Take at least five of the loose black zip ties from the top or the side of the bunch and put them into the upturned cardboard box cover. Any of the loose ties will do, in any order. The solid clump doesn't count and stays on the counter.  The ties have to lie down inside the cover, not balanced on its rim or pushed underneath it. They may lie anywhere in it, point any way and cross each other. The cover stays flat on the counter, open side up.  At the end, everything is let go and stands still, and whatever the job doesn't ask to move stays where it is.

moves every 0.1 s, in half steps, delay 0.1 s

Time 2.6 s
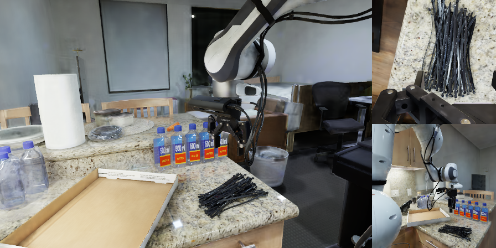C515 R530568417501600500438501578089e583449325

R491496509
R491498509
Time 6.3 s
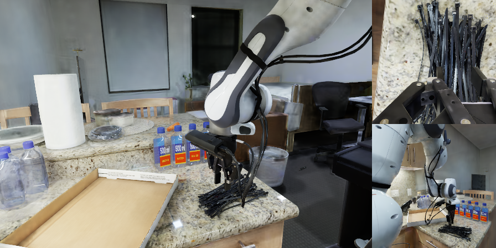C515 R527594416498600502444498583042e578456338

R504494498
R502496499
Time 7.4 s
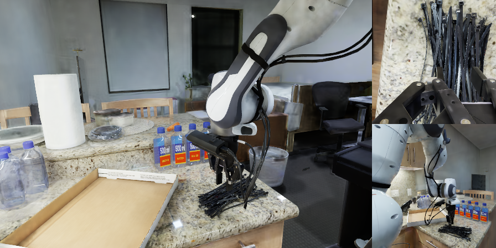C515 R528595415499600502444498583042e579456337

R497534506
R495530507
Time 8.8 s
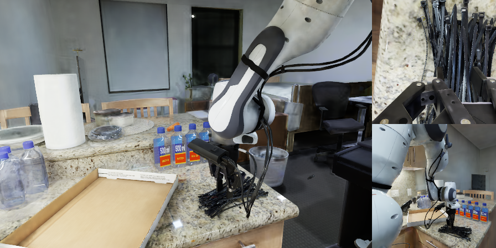C515 R528601416498600502444497582042e577459341

R497500504
hold
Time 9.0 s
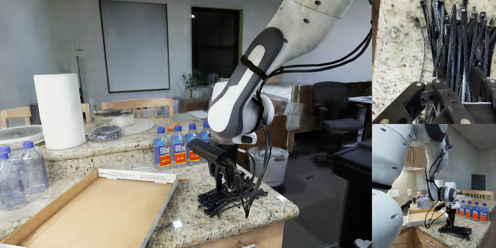C515 R527601416498600503444497583042e577459341

hold
hold
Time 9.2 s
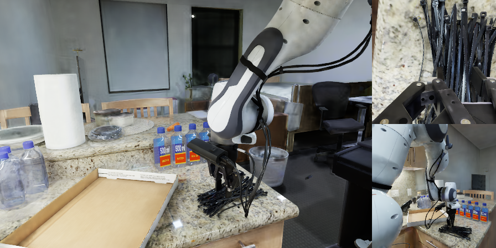C515 R527601416498600503444497582042e577459341

hold
hold
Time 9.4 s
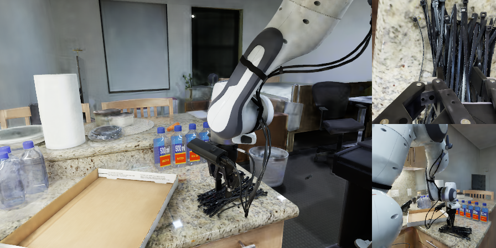C515 R527601416498600503444497582042e577459341

hold
hold
R503498496499500498493
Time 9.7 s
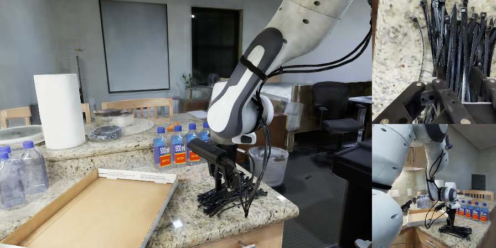C515 R527601416498600503444497582042e577459341

R503498494499500498493
R503498494499500498487
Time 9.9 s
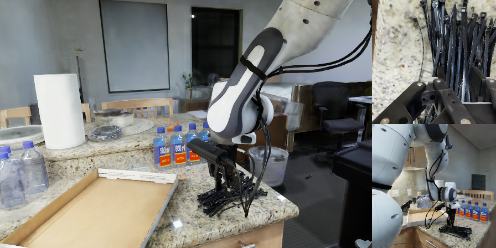C515 R527601416498600503443496582034e577459341

R504498491499500498493
R506498490499500498487
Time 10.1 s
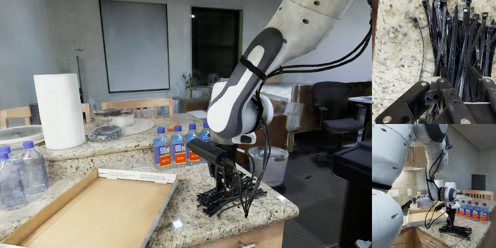C515 R527601416498600503443497582027e577459341

R506500490499500498493
R507500487500502500486
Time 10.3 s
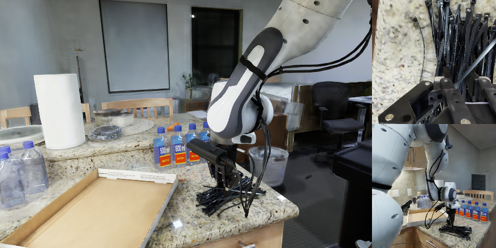C515 R527600417498600503443496582020e577459341

R508504485497502499492
R508502485497502499481
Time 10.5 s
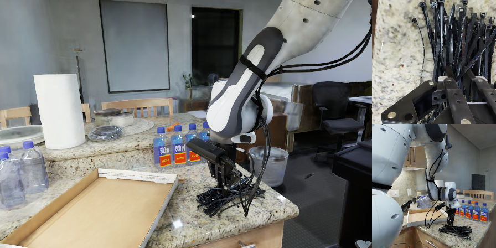C515 R527600417498600503443496582013e577459341

R508502485497502499487
R508502485497502499487
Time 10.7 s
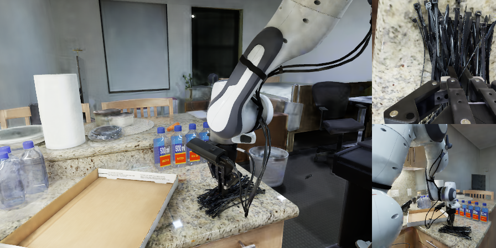C515 R527600416498600503443496582012e577459341

R508502485497502499487
R506502486
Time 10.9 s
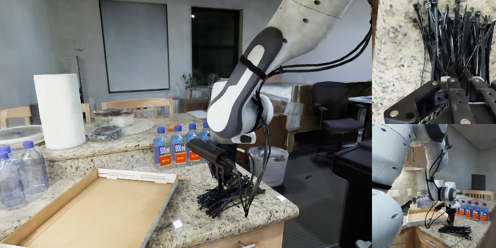C515 R527600416498600503443496582012e577459341

R507502487
R505500488
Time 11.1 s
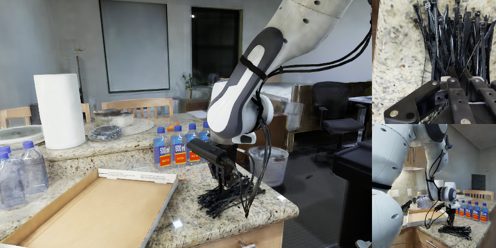C515 R527601416498600503443497582012e577459341

R505500488
R505496488
R504492491
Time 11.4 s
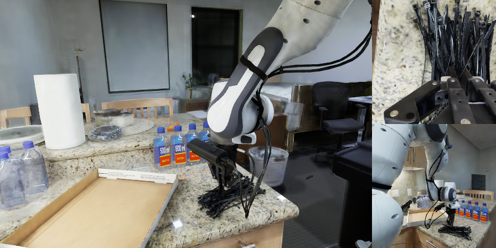C515 R527601416498600503443497582012e577459341

R503484492
R500476496
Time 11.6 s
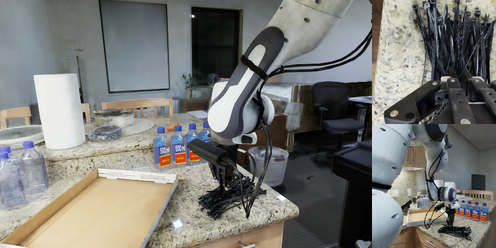C515 R528601415499600502443498582012e577458340

R497466499
R496456502
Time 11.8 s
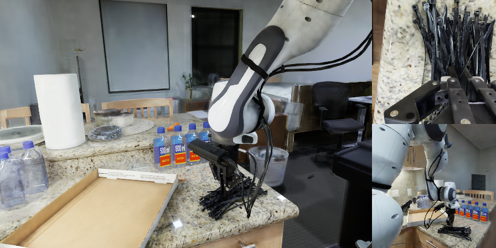C515 R529600414499600501444499583012e578458340

R494454505
R492454506
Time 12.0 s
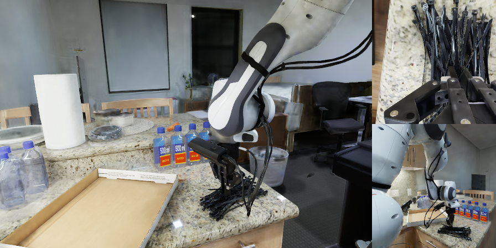C515 R529598414500600501444499583011e578457338

R492464506
R492472506
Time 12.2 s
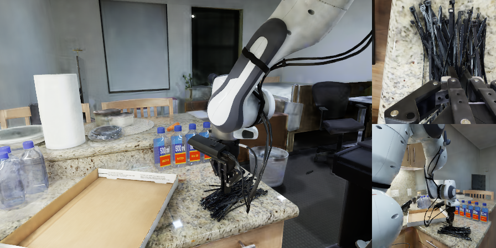C515 R529596414500600501444499583011e578456338

R492480506
R493484508
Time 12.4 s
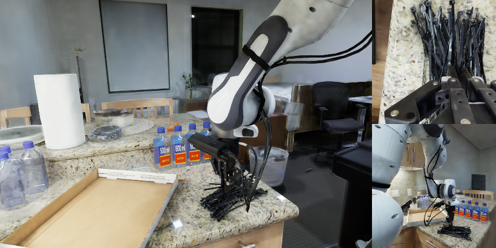C515 R528595414500600501444499583011e578456337

R495486507
R497490506
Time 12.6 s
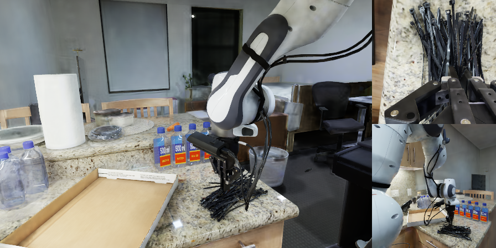C515 R528594414499600502445498583011e579456337

R498494505
R500498504
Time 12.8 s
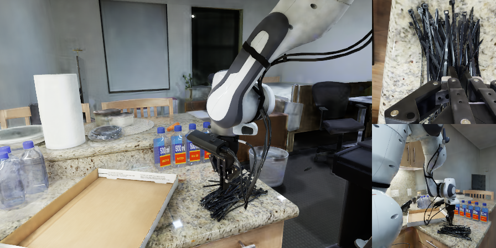C515 R528593414498600502444497583011e579455336

hold
hold
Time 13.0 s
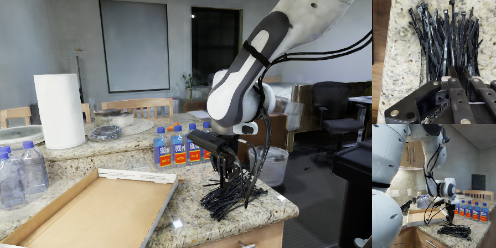C515 R528593415498600502444497583011e579455336

hold
hold
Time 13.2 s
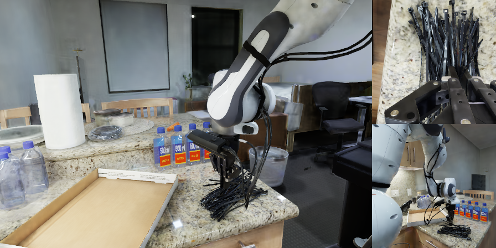C515 R528593415498600502444497583011e579455336

hold
R497486499
R496470500
R493438499
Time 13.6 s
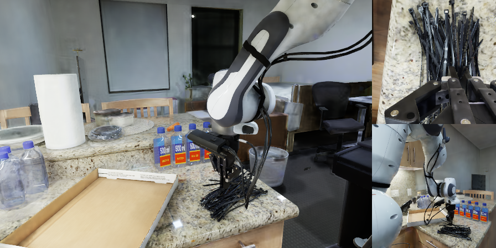C515 R528593414498600502444498583010e579455336

R488412499
R467396493
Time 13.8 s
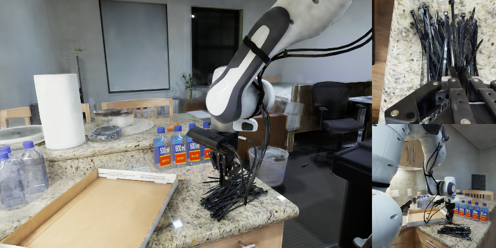C515 R527588414498600501444498583010e580453333

R447390485
R427420477
